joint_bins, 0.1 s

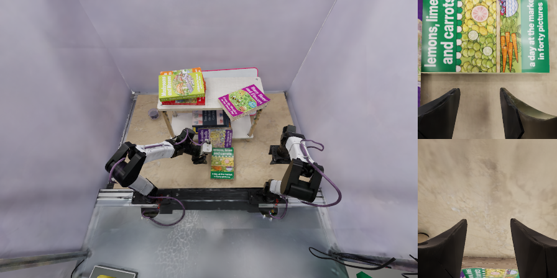R joints -17 74 44 -55 7 75, 197 -353 62, 3 -14 -99, -100 4 -4, 53. L joints -40 88 41 -2 40 38, 202 17 65, -5 -81 -59, -100 6 0, 50. Camera -176 -3 952, 49 1 -87, 0 -100 -1

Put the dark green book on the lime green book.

129 127 127 128 129 129 154 128 128 128 128 127 127 148
